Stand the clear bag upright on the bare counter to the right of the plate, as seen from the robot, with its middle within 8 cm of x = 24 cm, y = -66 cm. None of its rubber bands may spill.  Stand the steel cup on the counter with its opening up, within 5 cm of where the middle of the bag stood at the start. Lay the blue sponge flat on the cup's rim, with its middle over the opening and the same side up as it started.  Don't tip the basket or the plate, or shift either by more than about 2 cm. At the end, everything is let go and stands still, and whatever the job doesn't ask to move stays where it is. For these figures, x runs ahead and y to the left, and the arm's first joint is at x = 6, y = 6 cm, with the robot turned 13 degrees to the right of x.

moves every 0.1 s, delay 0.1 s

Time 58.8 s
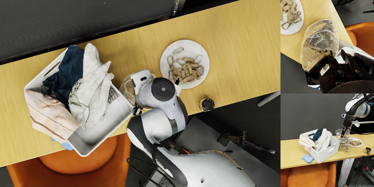C586 R498782264478597494465487407035e570660182

R501506498500500499465
R501504498500500499469
R501504498500500499480
R501504498500500499490
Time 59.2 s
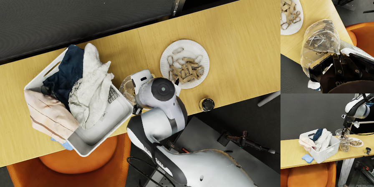C586 R498783264478597494465486407009e570660183

R502504498500500499491
R501504498500500499491
R501504498
R502502499
R502500499
R503490499
R504480499
R506466500
R507451500
R509440501
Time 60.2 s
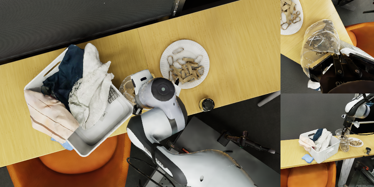C586 R499782264479597494465486407009e570660182

R509433502
R508440501
R506450500
R504465499
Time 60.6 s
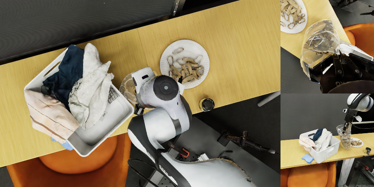C586 R500770264479598495465488407009e572656177

R502475499
R501481500
R501482500
R500483500
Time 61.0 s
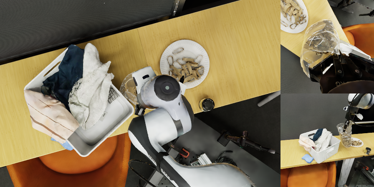C586 R501766264480598494466487407009e573655174

R500486500
R500491500
R500497499
hold
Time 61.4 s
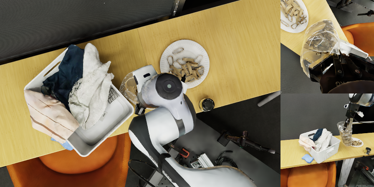C586 R501761264479598494465487407009e573654173

R500504500
R499504500
R499504500
R499504500
R499504500
R499504500
R499503501
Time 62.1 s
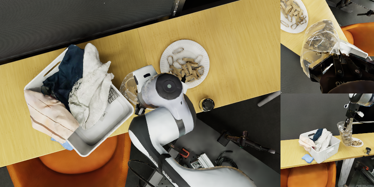C586 R501762264479598494464486408009e573654173

hold
hold
hold
R499499502
